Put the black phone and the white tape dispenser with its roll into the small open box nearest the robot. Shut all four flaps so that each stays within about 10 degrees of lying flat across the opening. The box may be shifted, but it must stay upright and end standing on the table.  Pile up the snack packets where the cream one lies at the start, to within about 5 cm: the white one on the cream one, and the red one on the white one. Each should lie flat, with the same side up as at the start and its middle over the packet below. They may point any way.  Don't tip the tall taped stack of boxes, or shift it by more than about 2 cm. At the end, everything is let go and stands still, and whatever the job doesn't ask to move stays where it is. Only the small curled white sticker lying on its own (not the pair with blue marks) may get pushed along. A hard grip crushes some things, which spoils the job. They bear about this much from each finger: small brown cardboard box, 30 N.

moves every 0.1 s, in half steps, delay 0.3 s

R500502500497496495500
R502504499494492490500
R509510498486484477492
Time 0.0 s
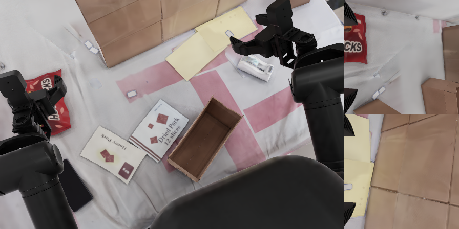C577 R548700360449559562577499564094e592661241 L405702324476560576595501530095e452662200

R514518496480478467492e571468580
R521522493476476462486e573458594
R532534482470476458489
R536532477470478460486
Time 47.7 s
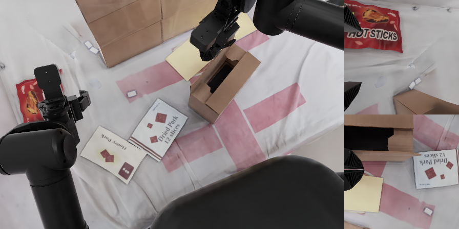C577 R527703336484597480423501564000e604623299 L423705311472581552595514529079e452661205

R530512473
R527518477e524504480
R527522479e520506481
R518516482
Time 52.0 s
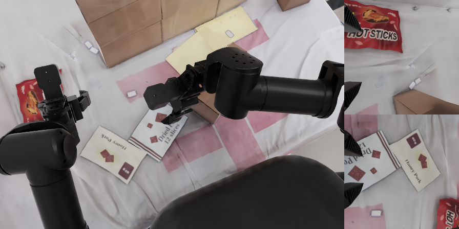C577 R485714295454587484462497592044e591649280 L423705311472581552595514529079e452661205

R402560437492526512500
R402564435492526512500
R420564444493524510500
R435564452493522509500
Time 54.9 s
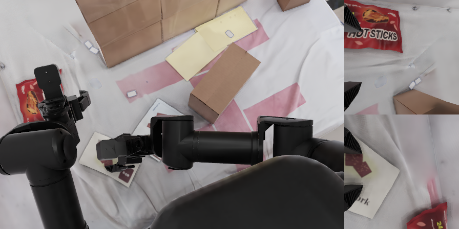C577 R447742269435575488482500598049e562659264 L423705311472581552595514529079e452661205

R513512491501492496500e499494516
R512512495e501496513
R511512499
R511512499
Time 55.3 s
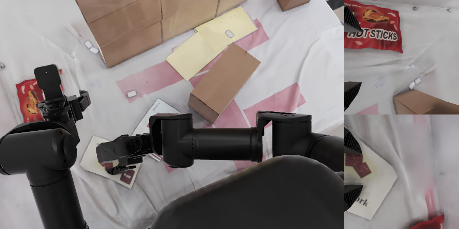C577 R447742266436575483474500597049e562658266 L423705311472581552595514529079e452661205

R500500500500500500500
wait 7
R502494501
R502488501
R509468505498504499500
R512450510495510496500
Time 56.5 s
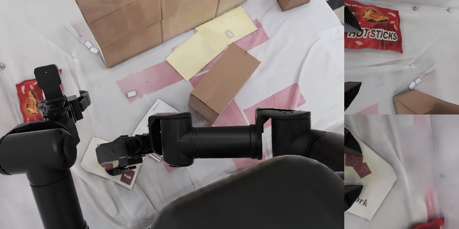C577 R447742266437576483473500596049e562658268 L423705311472581552595514529079e452661205

R540460536495524488500
R567476558495534480500
R587494568497536474500e534500505
R584496570499534473500e522500504
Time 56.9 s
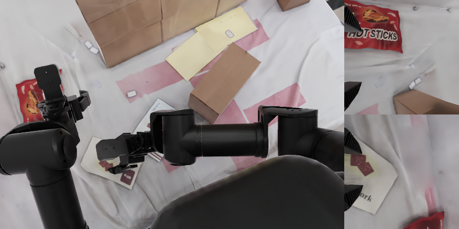C577 R452735270439578486482503598049e566658269 L423705311472581552595514529079e452661205

R586500570500532471500
R587500566500532471500
R573504556501526473500
R560506546502522478500
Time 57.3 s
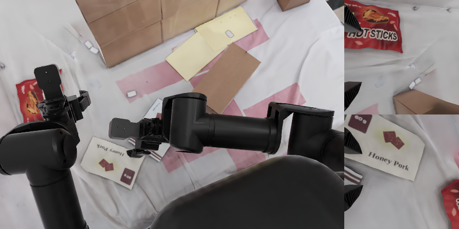C577 R471736284456590499508505600049e570658269 L423705311472581552595514529079e452661205

R536512527501514484500
R519516514499508489500
R505510504e493496510
R503502505e499496512
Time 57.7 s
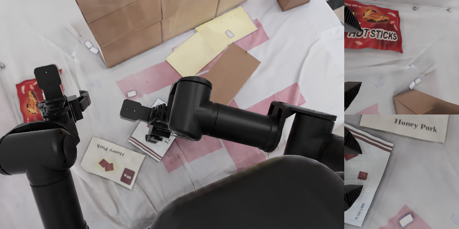C577 R484738294473596506524501597049e569658268 L423705311472581552595514529079e452661205

R502500507
hold
hold
hold
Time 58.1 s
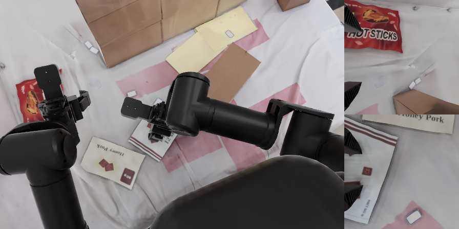C577 R485739294475597506525501597049e568658269 L423705311472581552595514529079e452661205

R500510500
R502522501
R504526499
R504526499
R502522499
R503518497e500494515
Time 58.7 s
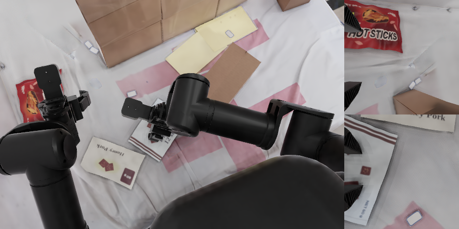C577 R485742294474596506525501597049e568658269 L423705311472581552595514529079e452661205

R507512496e502494513
R516508496
R523504492
R530504488
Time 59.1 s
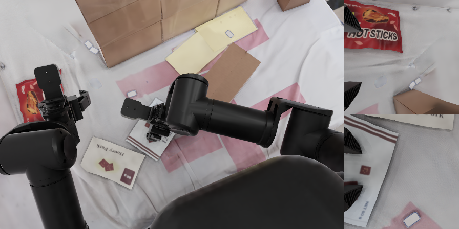C577 R483743295473596506525501597050e568657270 L423705311472581552595514529079e452661205

R545504480499498496500
R558506471499496498500
R562506464499494498500
R562506457499494498500e563496497
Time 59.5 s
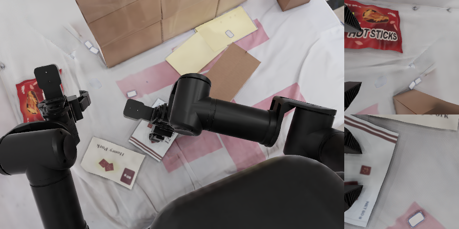C577 R487743293474596506525500597050e572657270 L423705311472581552595514529079e452661205

R560506450499492498500e561494499
R559506452499490498500
R553506444499488498500
R550506440499488498500
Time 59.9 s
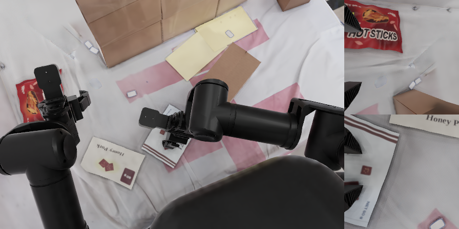C577 R498743287474596506521500598050e583657269 L423705311472581552595514529079e452661205

R549506437498486499500
R551506438498484499500
R556506441497484497500
R560506444497484497500
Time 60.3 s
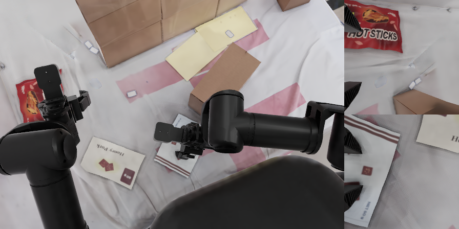C577 R507743278473596504513499599050e594655268 L423705311472581552595514529079e452661205

R565506456499484498500
R570506460499484498500
R573506469499482496500
R576506474497482495500
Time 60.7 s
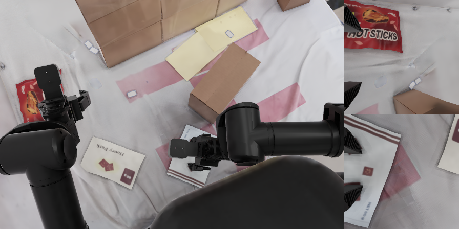C577 R517743269472596501502499600050e604651269 L423705311472581552595514529079e452661205

R578504483499482496500
R577504491499482496500
R576504497499480498500
R576504505499480498500
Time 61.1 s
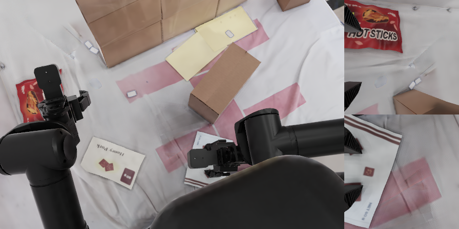C577 R530743265473596498490499599050e614643272 L423705311472581552595514529079e452661205

R576502509499480496500
R573502513501480496500
R568502515501480498500
R558504515501484498500
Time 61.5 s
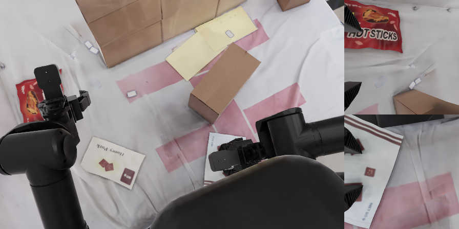C577 R544743266474596493475500597050e623632276 L423705311472581552595514529079e452661205

R546506513501488498500
R538506511501490498500
R536506512501490496500
R534506512501492496500
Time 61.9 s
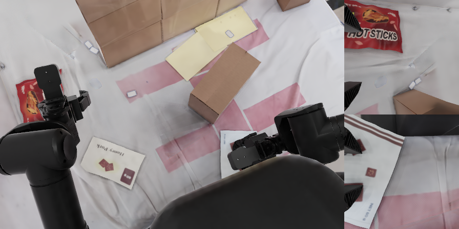C577 R554743269474596490464500593050e628624278 L423705311472581552595514529079e452661205

R528506510501494498500
R526504510
R524504509501496496500
R525504507501496496500
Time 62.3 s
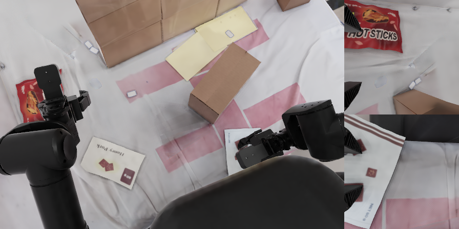C577 R558743270475596489458500591050e630621278 L423705311472581552595514529079e452661205

R523504507501496498500
R523504507499496498500
R517504505
R512504503
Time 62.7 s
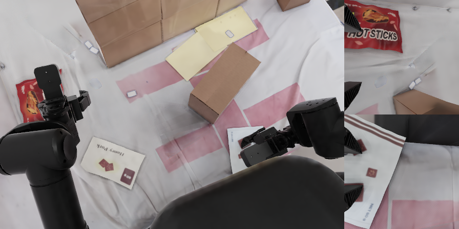C577 R561743272475596488455500589050e631619278 L423705311472581552595514529079e452661205

R508504502
R508504502
R500500500500500500500
hold
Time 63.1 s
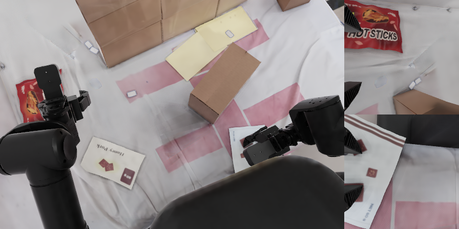C577 R562743272476596487454500589050e631618278 L423705311472581552595514529079e452661205

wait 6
R500492500
R500486500
R500474500509502498500
R498464501517504499500
R499470483534506499500
R506482471551508498500
R513490431549500497500
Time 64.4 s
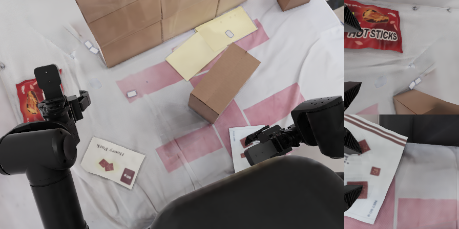C577 R563739273477597494456495590050e632618277 L423705311472581552595514529079e452661205

R517496418549494497500
R531504407548488501500
R541512399545482502500
R553520407541482508495
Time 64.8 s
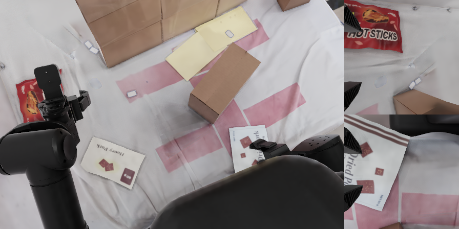C577 R566736268478591535457459581050e632625268 L423705311472581552595514529079e452661205

R548522418539484517495
R544526448539494524500e500520406
R536528469537502529500e486528409
R526526489530510527500
